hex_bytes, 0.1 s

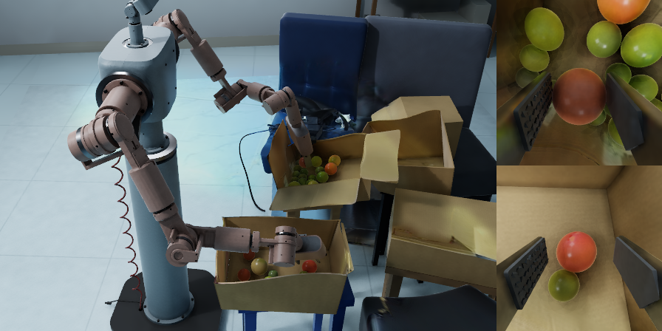R 197 1293 1345, 29 81 51, 96 -24 -16, 60. L 226 1213 1810, 26 95 14, 28 7 -96, 45. Camera 1400, 0 56 83, 100 0 0

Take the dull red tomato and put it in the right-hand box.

8008008008008008004358018247E37E57FF80B7A2
